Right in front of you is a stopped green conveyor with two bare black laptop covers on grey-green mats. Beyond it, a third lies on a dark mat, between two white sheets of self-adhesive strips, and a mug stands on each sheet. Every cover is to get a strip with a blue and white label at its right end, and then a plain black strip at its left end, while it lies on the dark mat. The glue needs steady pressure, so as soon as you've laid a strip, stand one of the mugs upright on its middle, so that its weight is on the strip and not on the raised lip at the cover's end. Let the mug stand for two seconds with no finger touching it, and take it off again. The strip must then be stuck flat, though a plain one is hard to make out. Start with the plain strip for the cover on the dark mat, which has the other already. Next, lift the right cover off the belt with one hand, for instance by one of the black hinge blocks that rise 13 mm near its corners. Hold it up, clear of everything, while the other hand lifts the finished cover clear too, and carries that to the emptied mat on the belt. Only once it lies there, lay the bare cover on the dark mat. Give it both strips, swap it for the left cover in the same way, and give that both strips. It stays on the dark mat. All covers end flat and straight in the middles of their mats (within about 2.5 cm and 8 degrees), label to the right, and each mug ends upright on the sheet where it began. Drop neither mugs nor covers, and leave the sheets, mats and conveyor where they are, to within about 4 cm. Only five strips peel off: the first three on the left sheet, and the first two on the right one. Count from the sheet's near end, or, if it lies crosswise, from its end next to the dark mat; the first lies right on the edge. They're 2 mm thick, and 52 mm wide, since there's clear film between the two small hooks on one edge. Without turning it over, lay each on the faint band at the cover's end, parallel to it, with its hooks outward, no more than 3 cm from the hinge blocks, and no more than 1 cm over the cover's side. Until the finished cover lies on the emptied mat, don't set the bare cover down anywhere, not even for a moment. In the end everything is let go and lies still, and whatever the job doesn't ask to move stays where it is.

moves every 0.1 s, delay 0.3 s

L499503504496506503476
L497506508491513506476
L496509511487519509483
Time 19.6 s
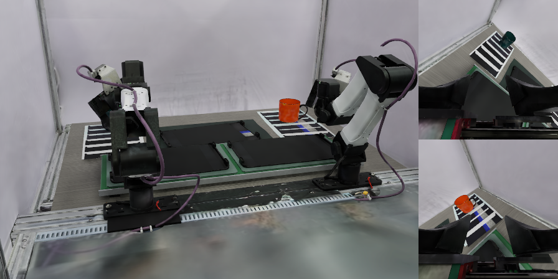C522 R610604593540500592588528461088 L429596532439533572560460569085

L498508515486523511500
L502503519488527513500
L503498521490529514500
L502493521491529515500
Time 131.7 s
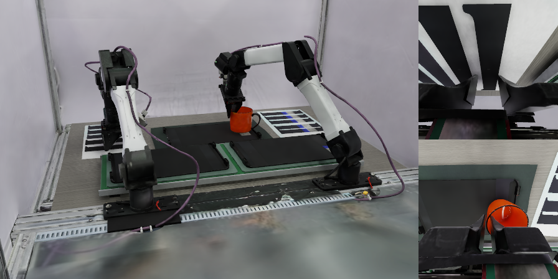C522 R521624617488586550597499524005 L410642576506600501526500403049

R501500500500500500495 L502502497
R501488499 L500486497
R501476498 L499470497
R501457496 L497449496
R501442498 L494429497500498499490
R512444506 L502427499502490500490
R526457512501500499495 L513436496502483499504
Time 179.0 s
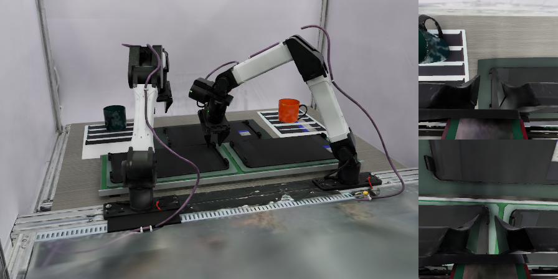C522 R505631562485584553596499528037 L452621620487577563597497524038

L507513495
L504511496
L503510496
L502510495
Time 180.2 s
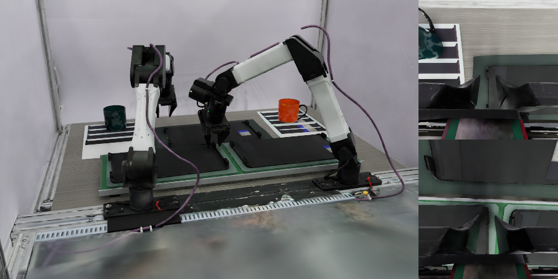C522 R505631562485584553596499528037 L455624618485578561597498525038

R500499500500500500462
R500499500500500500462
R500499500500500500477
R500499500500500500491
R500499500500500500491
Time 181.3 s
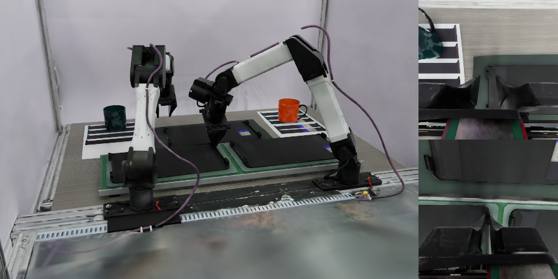C522 R505629561487584552596497529010 L455624618485578561597498525038

R502445502498503506491 L499540493490500499500
R507445502497503507491 L499534494492500499500
R511443502496503508491 L500529496494500499500
R508454501496503508491 L500526496495500499500
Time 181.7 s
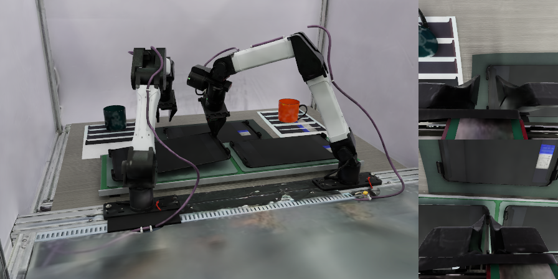C522 R505618562488585552596495529010 L455631617485581556597500525038

R515462503497502508491 L499526496495500499500
R524470504497501507491 L499525496495500499500
R533474506497500506491 L499525496495500499500
R528479505497500506491 L500525496495500499500
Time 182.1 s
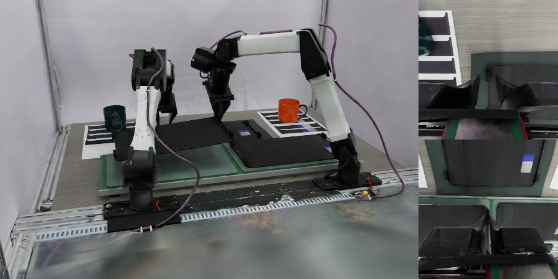C522 R510605564489585552596497526010 L455632617485582556597500525038

R528482506498500507491 L500525496495500499500
R527487505498499507491 L500523495495500499500
R532490506497499506491 L500515496497500499500
R522489507498499507491 L501505498
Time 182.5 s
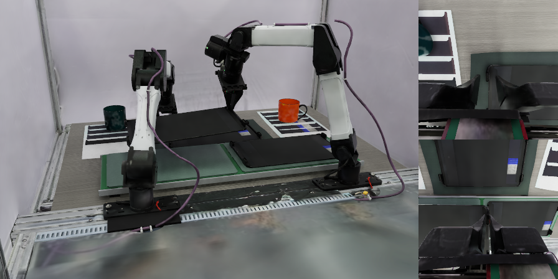C522 R521598567489585552597497525010 L455635617485582555597500526038

R521488509499499509491
R523490508499498508491
R529492508498497508491
R520491509499498508491
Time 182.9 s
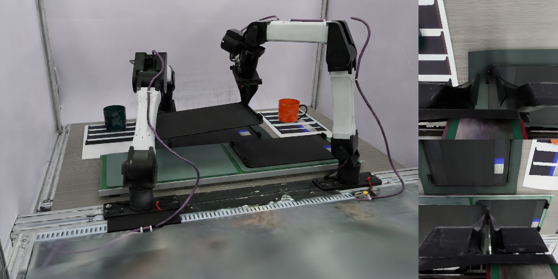C522 R533595570491585551597497524010 L455639616485584552597501526038

R518491509500498509491
R515493508500497508491
R516497507499497508491
R514496509499497508491
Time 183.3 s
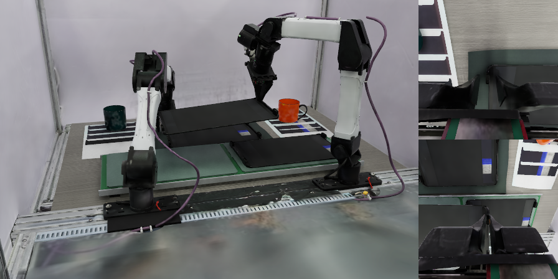C522 R545592574491586551597496523010 L455639616485584552597501526038

R504497506500497508491
R499498505500497508491
R496499503500497508491
R497499504500497509491
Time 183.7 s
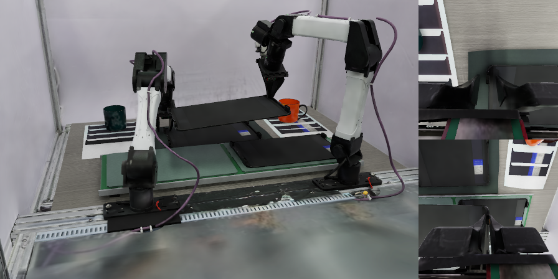C522 R555591576492586550597496523010 L455639616485584552597501526038

R498498505500498509491
R497498505501498509491
R495498505501498509491
R494499505500498509491
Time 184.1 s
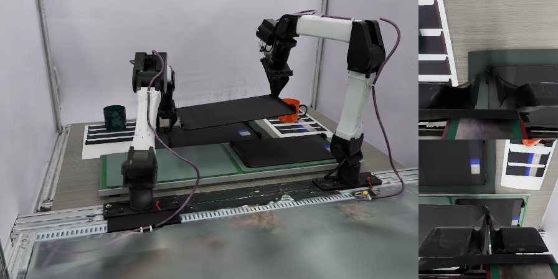C522 R558591577491587549597496524010 L455639616485584552597501526038

R493499505500498509491
R491499505501499509491
R488499504501499509491
R486499503501499509491
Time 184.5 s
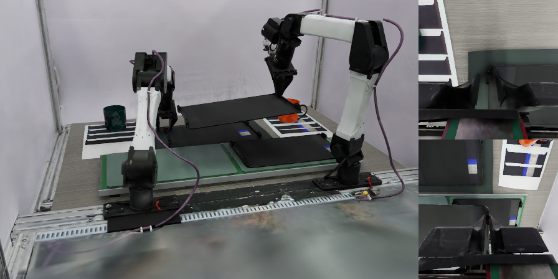C522 R561591577491587549597496525010 L455639616485584552597501526038

R486499503501499509491
R486499503501499509491
R486499503501499509491
R487499503501499508491
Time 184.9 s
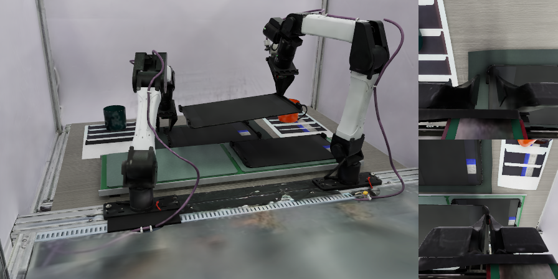C522 R561591577491587549597496525010 L455639616485584552597501526038

R490498503501500506491
R493499503501500504491
R497499502
hold
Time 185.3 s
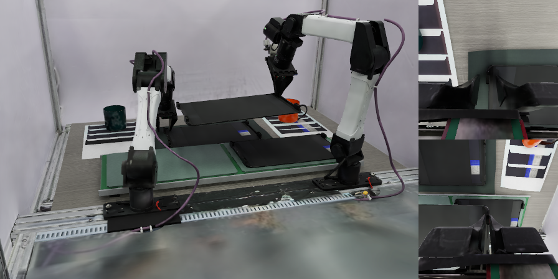C522 R559591578485586549596501527010 L455639616485584552597501526038

hold
hold
hold
hold
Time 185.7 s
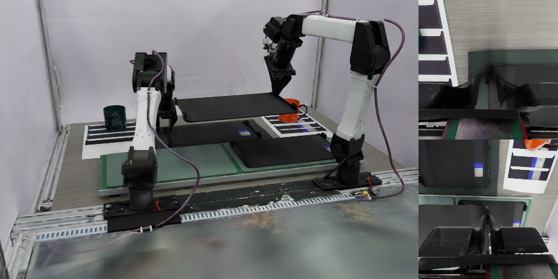C522 R558590578483585550596504526010 L455639616485584552597501526038

L500499499500500500462
L501499499500500500462
L497500498499500501476
L500500498499501500492
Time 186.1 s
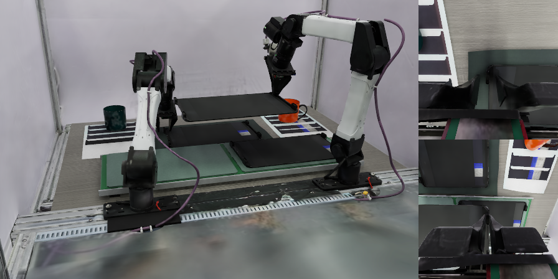C522 R558590578483585550596504526010 L456639617487584553597499525017

L500500498499501500492
L499500497499500500492
L499487499
L499475500
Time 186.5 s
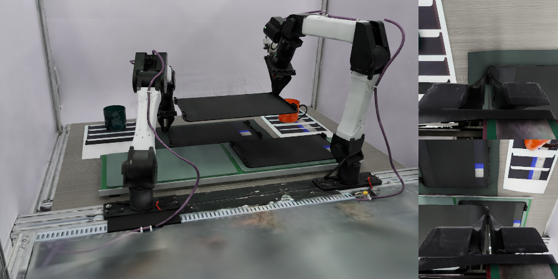C522 R558590578483585550596504526010 L455639617486584553597500525009

L499456502
L498438505499501499492
L494425504501501498491
L489423497501501496491
L482446478499501496491
L477469465496501495491
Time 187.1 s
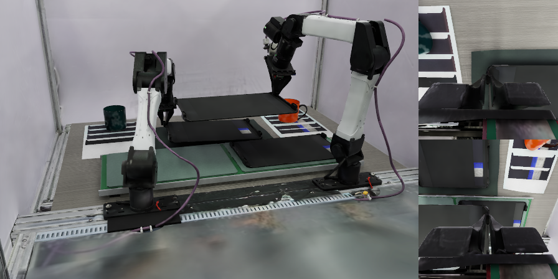C522 R558590578483585550596504526010 L455626618485584552597501525009

L476487456495502495491
L485477471500503496491
L487462481508503496491
L486454486514504496491
